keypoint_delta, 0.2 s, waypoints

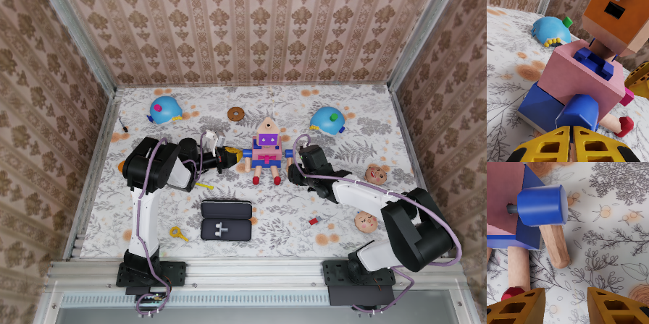R 157 895 466, -22 78 58, 97 23 6, 29. L -38 895 537, 95 11 29, 31 -49 -82, 0. Camera 958, -2 87 49, 100 3 0

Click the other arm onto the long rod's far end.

R525505505440461485430481503 L500500500
